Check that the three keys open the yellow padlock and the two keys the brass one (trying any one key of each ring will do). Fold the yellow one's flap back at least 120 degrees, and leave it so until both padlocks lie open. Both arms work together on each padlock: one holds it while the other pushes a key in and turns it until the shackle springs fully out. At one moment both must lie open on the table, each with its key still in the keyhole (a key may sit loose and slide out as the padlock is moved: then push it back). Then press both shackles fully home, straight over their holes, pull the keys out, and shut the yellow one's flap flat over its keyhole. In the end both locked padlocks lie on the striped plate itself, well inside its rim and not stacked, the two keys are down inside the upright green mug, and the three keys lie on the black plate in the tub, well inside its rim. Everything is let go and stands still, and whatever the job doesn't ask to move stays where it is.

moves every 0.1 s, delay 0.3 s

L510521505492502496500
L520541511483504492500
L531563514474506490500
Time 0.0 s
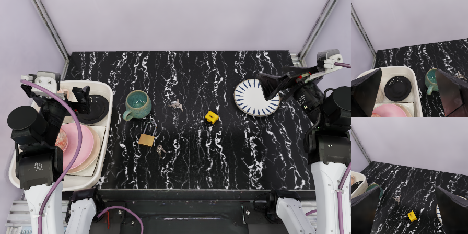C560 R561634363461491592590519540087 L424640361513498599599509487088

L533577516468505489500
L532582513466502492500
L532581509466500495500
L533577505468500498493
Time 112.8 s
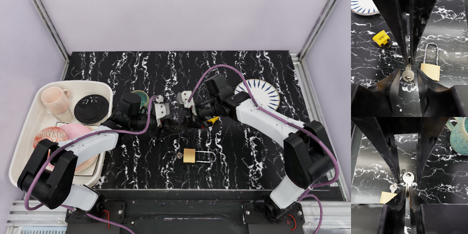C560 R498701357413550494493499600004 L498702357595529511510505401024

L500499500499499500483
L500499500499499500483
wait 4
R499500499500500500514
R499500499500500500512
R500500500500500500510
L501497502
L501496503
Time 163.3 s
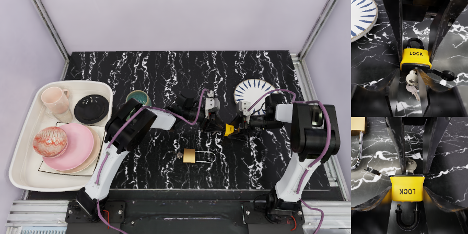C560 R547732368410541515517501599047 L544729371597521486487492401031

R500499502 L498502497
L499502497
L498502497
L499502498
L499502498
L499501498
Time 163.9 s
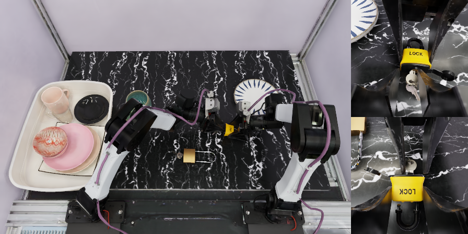C560 R547732368410541515517501599047 L544729371597521486487492401031

L499501498
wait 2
R503499500500501499490 L501500497500501501500
R505500499499501498490 L503500496501502502500
R507501497498501497490 L504502495502503502500
R509503496498501496490 L504502497503503503500
R511506496498501495490 L506502496504503502500
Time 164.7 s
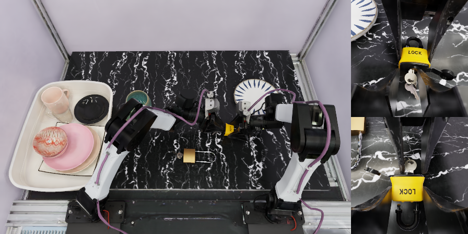C560 R547732368410541515517500599047 L543729371597521486487492401031

R511509495497501494490 L508502496505504502500
R511511494497501494490 L510502497505503501500
R511514494497501493490 L510503499505503501500
R510514494497501493490 L510501501504502500500
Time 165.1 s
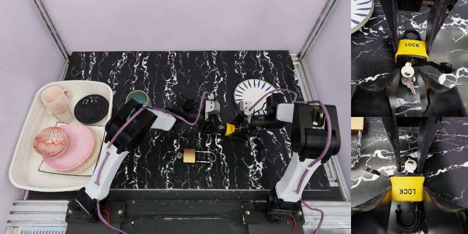C560 R548732369410541516518501598047 L543732370596525484486492401031

R509516493496501493490 L509503503504502500500
R509518493496500494490 L509506502503501500500
R509518493496500494490 L508507502
R508516493496500494490 L508508502
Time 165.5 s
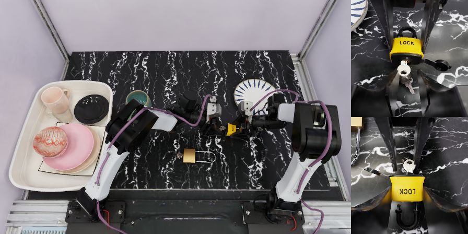C560 R549732369411542517518500598047 L543733368595526482483495402031

R507512494497500494490 L507507503
R506510494497500495490 L507507503
R506510494497501495490 L507507503
R506510494497501495490 L507507503
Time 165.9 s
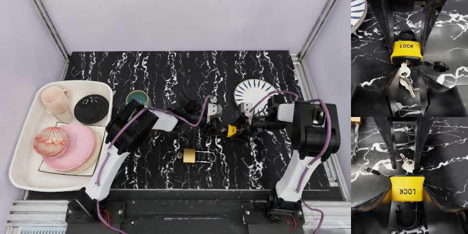C560 R550734368411543516518501598047 L544732368595526482482497402031

R506509494497501495490 L506507503
R504507494497500497490 L503507502
R502505494497500498490 L501505501
R500503494
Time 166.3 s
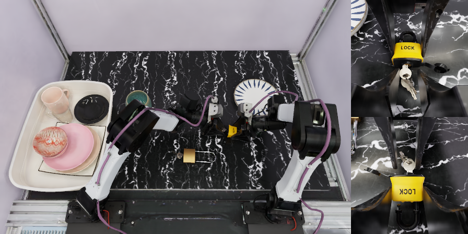C560 R551735368412545516518501598047 L545733369595526482482497402031

R499502496
R499502496
R499502496
R499502496
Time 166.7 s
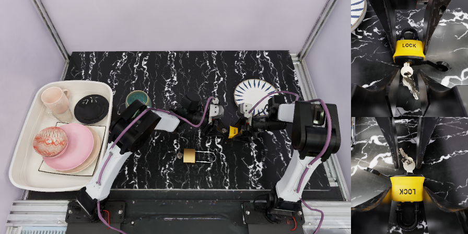C560 R552736368413547516519501598047 L546735369595527482482497402031

R499502496
R499502496
R500502496
R500502496
R500502496
R499502496
R500502497
R500502498
R501502498
R501502498
R502501500
R502501501500500499490
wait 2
R501501501500500499514 L500498500
R501501501500500499513 L501497501
R505500500500500500513 L501497501
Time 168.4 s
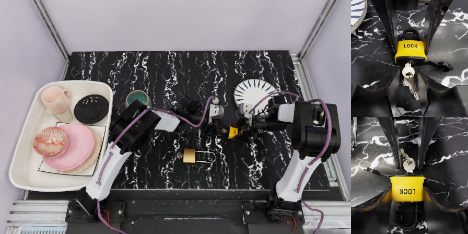C560 R551736367413546516519502598047 L546735369595527482482497402031

R510496503503500502500 L501496502500499501500
R514496503504500503500 L501497501
R517495505505500503500
R512495507505499502500 L500497500
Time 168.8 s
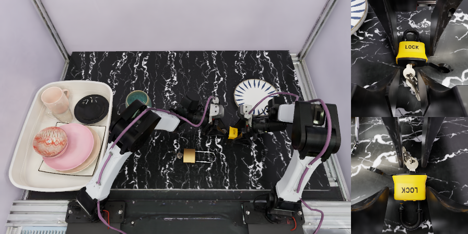C560 R552737366413547515518504598059 L546734369595527482482498402031

R512496508506499502500 L500497500
R511497509506499501500 L501497500
R512497510506499502500 L501496500
R513498510506500501494 L501496500
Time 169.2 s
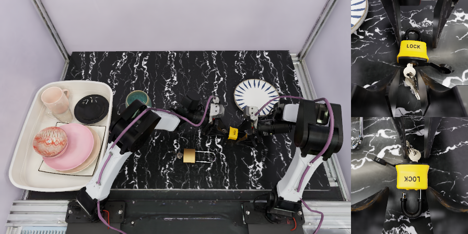C560 R555736364412545515519505598059 L546734369595527483483497401031

R513499511506500501494 L501495500
R514500510507500500495 L501495501
R512500510506499500500 L501495501
R509500511506499499500 L500495501
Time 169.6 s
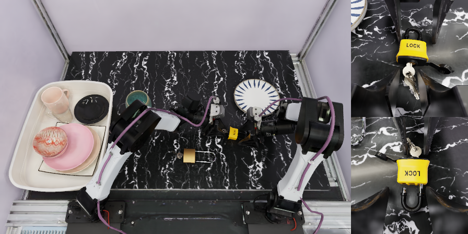C560 R558736364410542515518504598056 L546735369594528483483496401031

R508500511506499498500 L500495501
R507500511506500497500 L500495501
R507500511505500497500 L500495501
R507500512505500497500 L500495501
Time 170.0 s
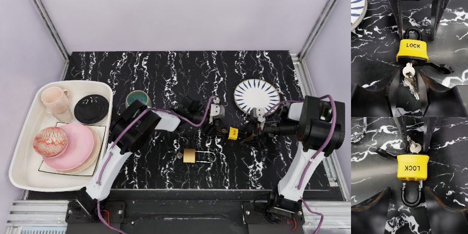C560 R559736363409539515518504598054 L546735369594528483483496401031

R507500512505500497500 L500496501
R505500510505500498500 L500496501
R502500507504500499500 L500496501
R500499505503500500500 L500497500
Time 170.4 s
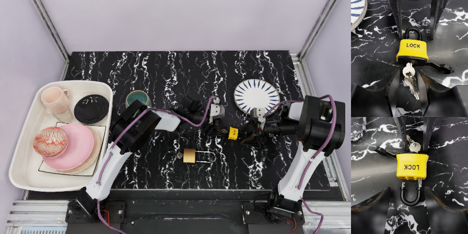C560 R560737364410540515518502598054 L546735369594528483483496401031

R500499505
R500499505
R500499505
R500499504
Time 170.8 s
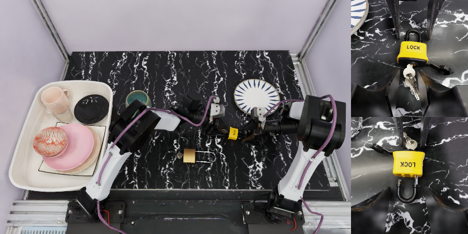C560 R561737365410541516518501598054 L546734369595528483483497401031

R500499503
R500499503
R500499502
hold
hold
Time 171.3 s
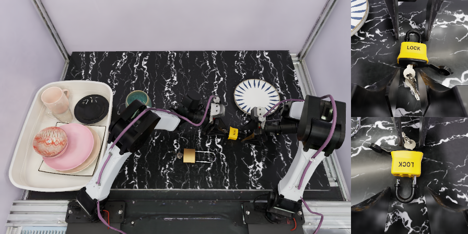C560 R561737365410541516518499598054 L546733369595528483483497401031

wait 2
R499502497500503500500 L500502499503503498500
R499503495500505500500 L500502499505506497500
R499504493499506501500 L501502498506507496500
R500504492500504499500 L501502498505506497500
R500504493499502498500 L502503498503505497500
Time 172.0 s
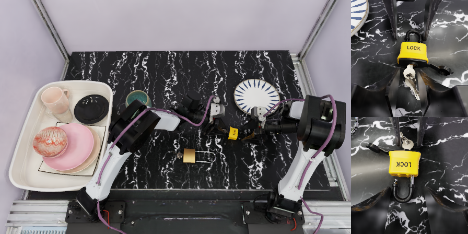C560 R561737366410541518519499598054 L546733369595528483483498401031

R500504493499501497500 L501504499502503498500
R500504493499500497500 L501504499501503498500
R500504493499500497500 L501505499
R500504493499500497500 L501505499
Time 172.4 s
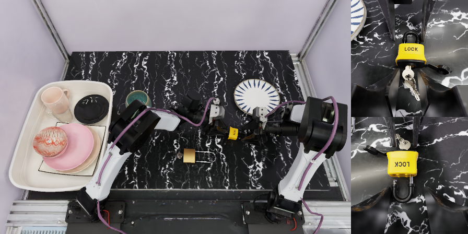C560 R561737366410538522524499597054 L546733368594526480479503402031

R500504493499500497500 L501507500
R500504493499499497500 L500509500
R500504493499499497500 L498511500
R500504493499499497500 L498508499
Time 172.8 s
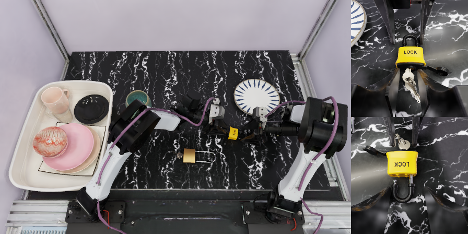C560 R561737366411538523524499597054 L547731368595524479477505403031

R500504493498499497500 L498503500
R500504493498499497500
R500504493498499498500
R500504493498499498460 L499500500499499501470
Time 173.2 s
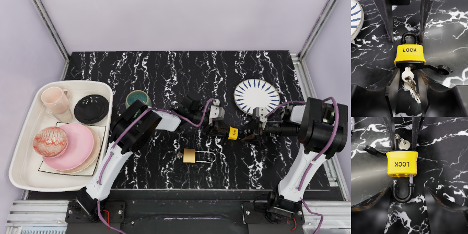C560 R561737366411538523524498597054 L547734368594525478476504403031

R500504493498499497460 L499500500499499501470
R500504495499499497460 L499500500499499501481
R500503496500499497468 L499501500499499501484
R501503496500499497468 L499501500499499501484
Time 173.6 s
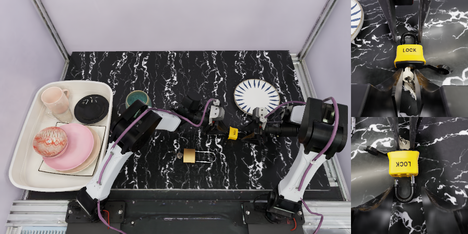C560 R561737366411538523525499597038 L547734368594525478476504403019

R501504496500499497468 L499501500499499501484
R501504496
R501503496
R501504496
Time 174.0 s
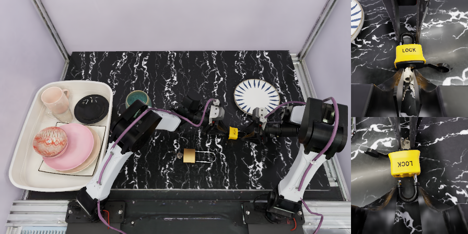C560 R561737366411538523525499597032 L547734368594525478476504403018

R500503496
R501504496
R500504496
R501504496
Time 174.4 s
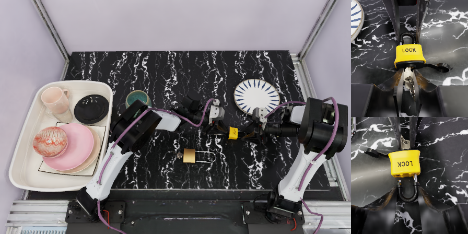C560 R561737366411538523525499597032 L547734368594525478476504403018

R501503496
R500501496494498498490
R497497496488498499490
R493497497488498499490
R488497497488499500490
R484497496490500501490
R482496496491499502490 L499501498
R483497496493499502490 L500501498
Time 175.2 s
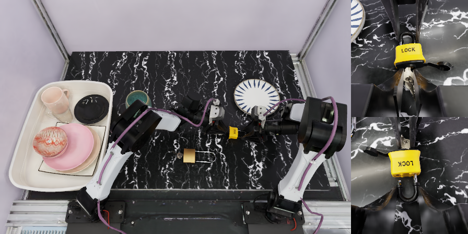C560 R561737366411541520523502597032 L547734369595525479477504403018

R486497495494498502490 L501501497
R488497494495499502490 L501501497
R489497494495498502490 L501501496
R489497493493498502490 L501500497
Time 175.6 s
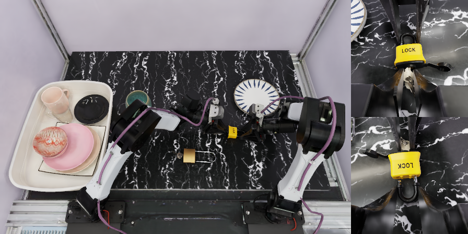C560 R560737367412542520524506597032 L546734369595525479478503403018

R489496493491498503490 L500501498
R488496493489498503490 L500501498
R488496493488498503490 L500500498
R488496493487498504490 L500501498
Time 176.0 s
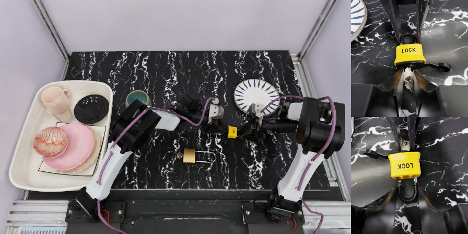C560 R560736367412543519524507597032 L546734369595525479478503403018

R488495493486498505490 L500501498
R488495493486498505490 L500501498
R488495493486498505490 L500501498
R487495492486498505490 L501501498
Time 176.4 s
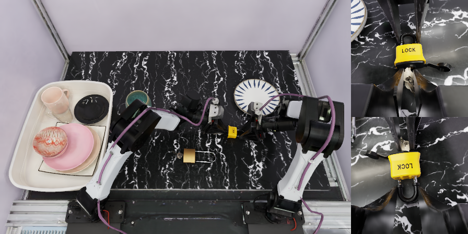C560 R559736367412544517524511596032 L546734369595525479478503403018

R487495492485498505490 L501500498
R487495492485498506490 L501500498
R487494492485498506490 L501500498
R486494492485499506490 L501500498
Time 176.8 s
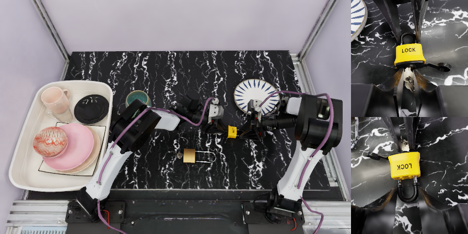C560 R559736367411545513523518596032 L546734369595525480478503402018

R486494491486499506490 L501501498
R486495491488499505490 L501500498
R485495491489499505490 L501500498
R485495491492499505490 L501500498
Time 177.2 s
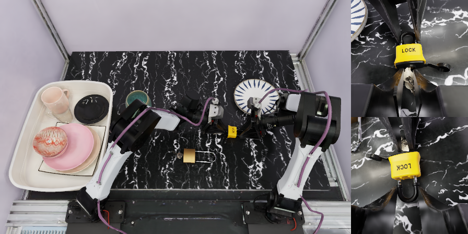C560 R559736368411545509522525594032 L546734370595525480478504402018

R485496491495499505490 L501500498
R485496491498499504490 L501500498
R485497491500500504490 L501500498
R484497491503500504490 L501500498
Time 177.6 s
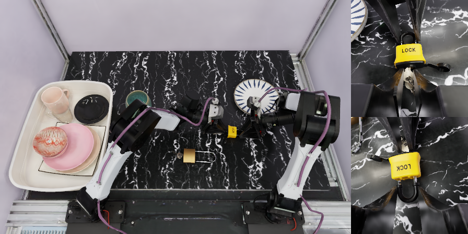C560 R559736368411545508522527594032 L546734370595525480478504402018

R485497492503500504490
R485497492503499504490
R485497492503499504490
R485497492502499504490
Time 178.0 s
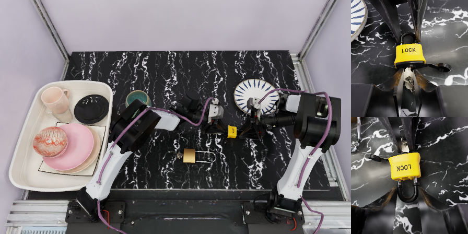C560 R559736367411545511523522595032 L546734370595525480478503402018

R486497492500499504490
R486497492498498504490
R486496492497498505490
R500500500500500500490
